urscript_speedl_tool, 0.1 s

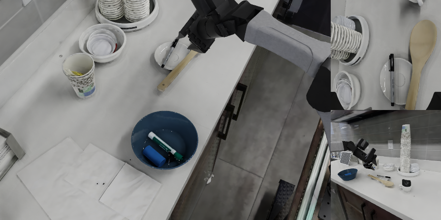R 56 763 754, -32 70 64, 73 61 -30, 42. Camera 895, 0 83 56, 100 0 0

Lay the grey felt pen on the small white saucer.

halt
